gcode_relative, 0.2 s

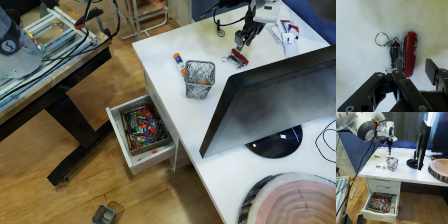R 518 588 70, -2 -1 -100, 21 98 -1, 40. Camera 692 -46 666, -30 35 -89, 75 66 0

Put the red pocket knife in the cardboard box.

G91 G1 X-0.3 Y-0.3 Z-12.4 A0.0 B0.0 C0.0 S39.4
